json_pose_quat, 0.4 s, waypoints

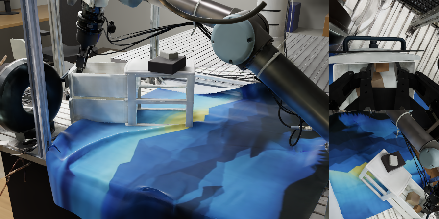R 934 72 180, 36 -7 -93, 42 -88 23, 43. Camera 33 1107 564, 44 -82 -37, -88 -48 1
{"arm": {"position": [0.934, 0.072, 0.180], "rotation": [0.079, 0.954, 0.236, 0.167], "gripper": 0.043}}

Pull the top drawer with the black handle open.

{"arm": {"position": [0.938, 0.074, 0.179], "rotation": [0.076, 0.953, 0.239, 0.171], "gripper": 0.042}}
